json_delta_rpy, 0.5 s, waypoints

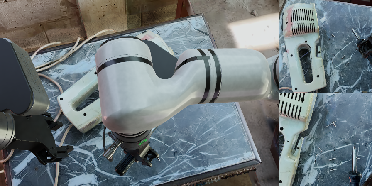R 278 -11 108, 0 0 -100, -80 -60 0, 19. L 322 102 164, 8 -40 -91, -98 -20 0, 41. Camera 119 21 790, 36 -10 -93, -26 -96 0

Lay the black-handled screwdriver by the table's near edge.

{"right": {"position": {"x": -31.6, "y": 43.2, "z": -31.6}, "rotation": {"roll": 0.1, "pitch": 0.0, "yaw": -20.6}, "grip": 0.11}, "left": {"rotation": {"roll": 0.0, "pitch": 0.1, "yaw": 0.0}, "grip": 0.64}}
